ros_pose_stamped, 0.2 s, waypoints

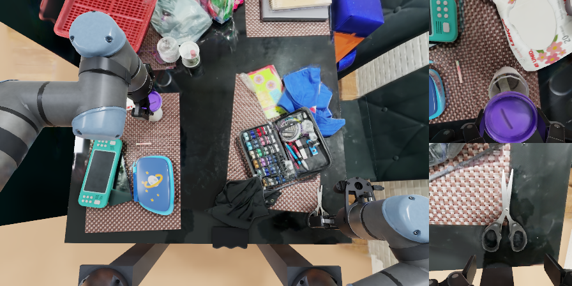R 210 -346 57, -21 1 -98, -5 -100 0, 88. L 556 169 121, 0 0 -100, 100 -9 0, 66. Camera 330 -17 755, 17 0 -99, 0 -100 0
right_pose: {position: {x: 0.2102, y: -0.3455, z: 0.0571}, orientation: {x: -0.994, y: 0.026, z: 0.105, w: 0.003}}
right_gripper: {position: 0.0876}
left_pose: {position: {x: 0.5557, y: 0.1690, z: 0.1209}, orientation: {x: 0.738, y: 0.675, z: 0.000, w: 0.002}}
left_gripper: {position: 0.0663}

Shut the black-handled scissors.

right_pose: {position: {x: 0.2100, y: -0.3405, z: 0.0362}, orientation: {x: -0.994, y: 0.034, z: 0.107, w: 0.000}}
right_gripper: {position: 0.0874}
left_pose: {position: {x: 0.5568, y: 0.1873, z: 0.1097}, orientation: {x: 0.738, y: 0.675, z: -0.001, w: 0.001}}
left_gripper: {position: 0.0264}
